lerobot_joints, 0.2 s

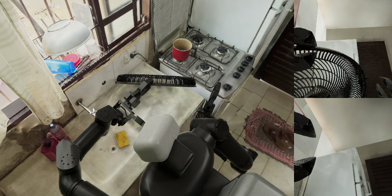R joints 43 -13 -15 -134 -134 -72 69, 117 -584 403, 14 -71 69, 24 -65 -72, 45. L joints -94 13 -107 -87 -10 -16 39, 372 -291 492, -10 -94 33, 6 -34 -94, 11. Camera -43 214 1265, 38 -43 -82, -75 -66 0
{"right_j1.pos": 43.1, "right_j2.pos": -12.9, "right_j3.pos": -14.8, "right_j4.pos": -134.0, "right_j5.pos": -134.2, "right_j6.pos": -71.5, "right_j7.pos": 68.5, "right_grip.pos": 49, "left_j1.pos": -93.5, "left_j2.pos": 12.6, "left_j3.pos": -107.3, "left_j4.pos": -87.4, "left_j5.pos": -10.2, "left_j6.pos": -16.1, "left_j7.pos": 38.6, "left_grip.pos": 12}

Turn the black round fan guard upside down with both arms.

{"right_j1.pos": 43.1, "right_j2.pos": -12.9, "right_j3.pos": -14.8, "right_j4.pos": -134.0, "right_j5.pos": -134.2, "right_j6.pos": -71.5, "right_j7.pos": 68.5, "right_grip.pos": 49, "left_j1.pos": -93.3, "left_j2.pos": 12.5, "left_j3.pos": -107.2, "left_j4.pos": -87.4, "left_j5.pos": -9.9, "left_j6.pos": -15.8, "left_j7.pos": 38.3, "left_grip.pos": 0}
